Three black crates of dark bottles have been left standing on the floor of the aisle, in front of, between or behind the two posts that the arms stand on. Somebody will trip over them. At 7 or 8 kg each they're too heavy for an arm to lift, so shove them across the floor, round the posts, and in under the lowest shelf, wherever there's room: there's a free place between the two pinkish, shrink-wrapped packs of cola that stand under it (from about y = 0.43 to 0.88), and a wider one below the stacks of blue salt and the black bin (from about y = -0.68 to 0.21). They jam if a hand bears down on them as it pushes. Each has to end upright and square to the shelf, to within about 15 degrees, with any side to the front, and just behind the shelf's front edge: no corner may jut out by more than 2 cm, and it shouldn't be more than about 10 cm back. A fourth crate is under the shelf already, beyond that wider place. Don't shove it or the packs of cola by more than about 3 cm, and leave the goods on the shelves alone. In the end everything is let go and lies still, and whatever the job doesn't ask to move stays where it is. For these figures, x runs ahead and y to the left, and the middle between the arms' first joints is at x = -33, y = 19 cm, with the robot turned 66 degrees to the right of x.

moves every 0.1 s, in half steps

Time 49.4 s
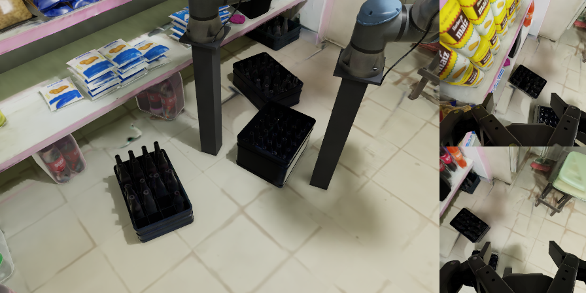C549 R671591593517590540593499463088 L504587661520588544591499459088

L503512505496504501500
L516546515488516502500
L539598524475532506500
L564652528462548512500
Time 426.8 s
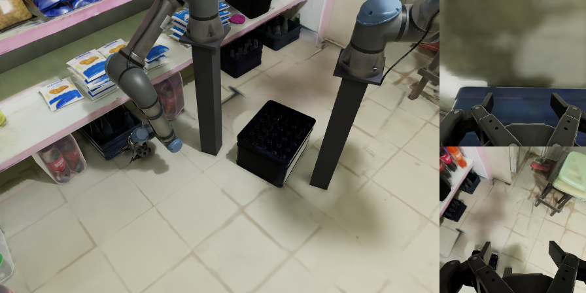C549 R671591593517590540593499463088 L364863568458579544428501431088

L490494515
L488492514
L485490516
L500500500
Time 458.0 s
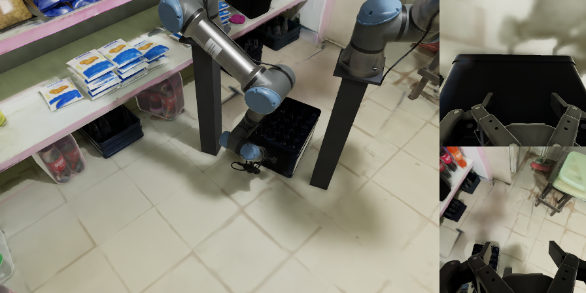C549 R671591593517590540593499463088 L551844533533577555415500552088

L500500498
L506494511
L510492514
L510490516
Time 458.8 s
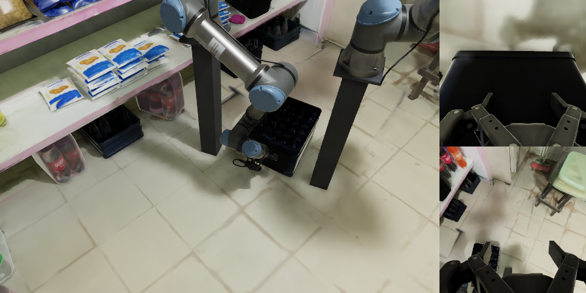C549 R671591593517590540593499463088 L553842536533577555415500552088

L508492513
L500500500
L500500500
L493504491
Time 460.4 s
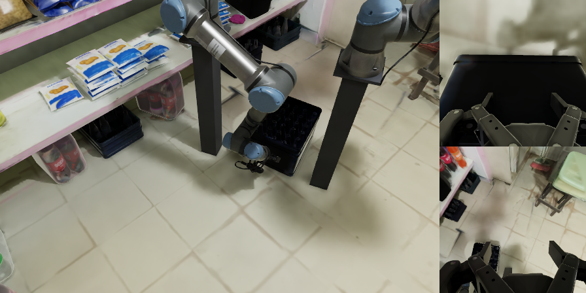C549 R671591593517590540593499463088 L556846536533577555414499552088

L510490516
L513488518
L500500500
L500500500
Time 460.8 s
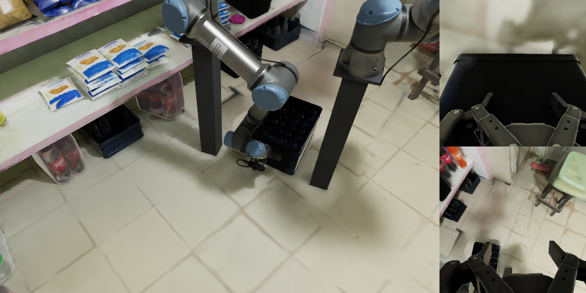C549 R671591593517590540593499463088 L556845537532577555414499552088

L487510482
L492508487
L495504495
hold
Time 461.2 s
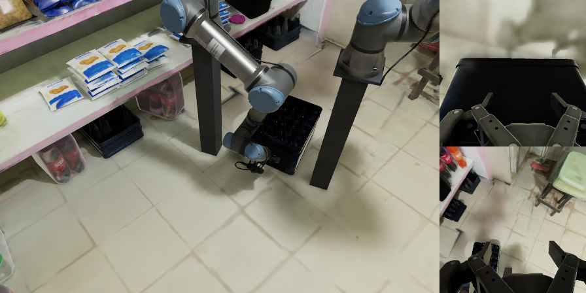C549 R671591593517590540593499463088 L555845535532577555414499551088

L501498506
L504494511
L508492515
L510492514
L512492514
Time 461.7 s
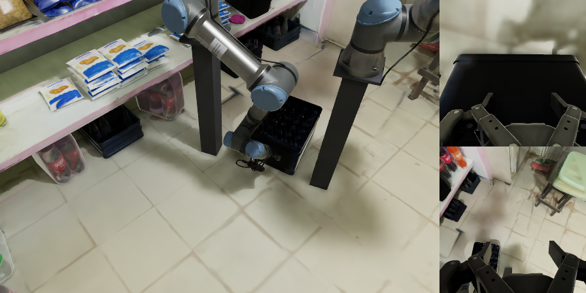C549 R671591593517590540593499463088 L557844537532577555414499551088

L510490514
L512490516
L500500500
L500500500
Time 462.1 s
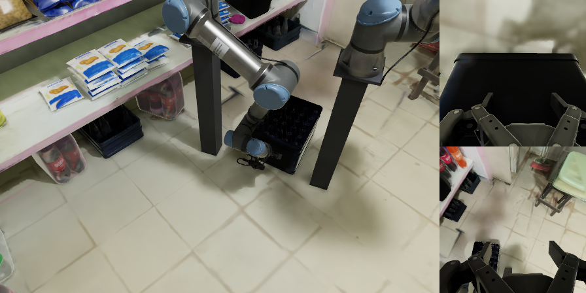C549 R671591593517590540593499463088 L557844538532577555414499552088

L490508484
L497506491
L495504495
L501498506
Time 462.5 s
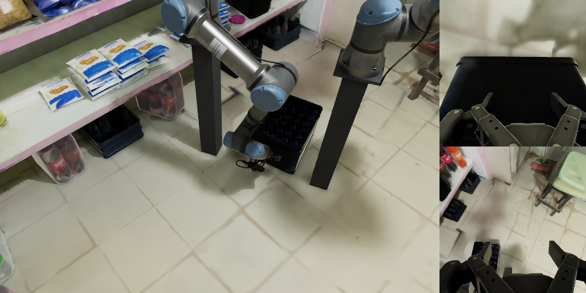C549 R671591593517590540593499463088 L556844537532577555414499551088

L504494513
L508492515
L508492515
L510492514
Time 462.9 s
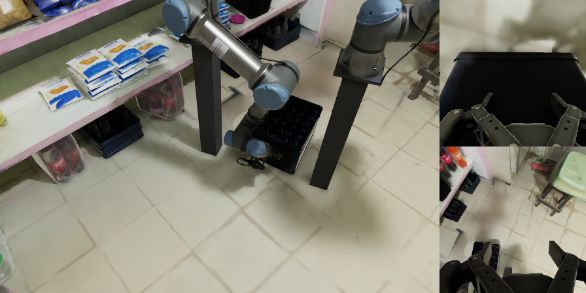C549 R671591593517590540593499463088 L557843539532577555414499551088

L510490514498498498500
L514488516
L500500500500500500500
hold
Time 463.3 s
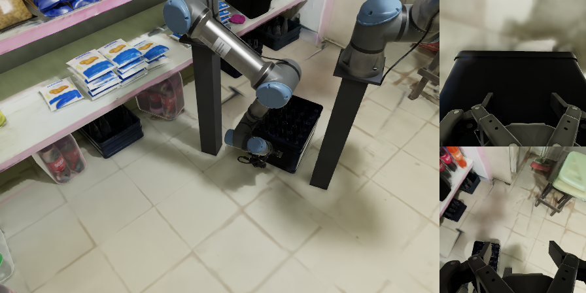C549 R671591593517590540593499463088 L558842540532577554414500551088

L486510484
L492506489
L493504491
L500512498
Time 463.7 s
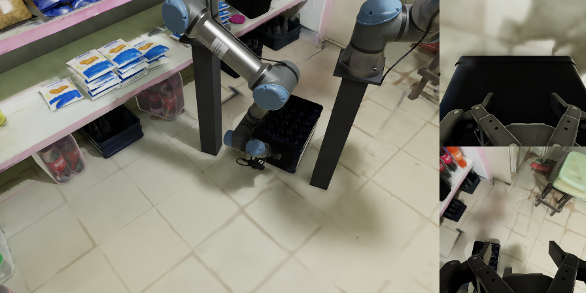C549 R671591593517590540593499463088 L557843538532577555414499552088

L501524496500500498500
L501530496503500496500
L501514504
L504500511
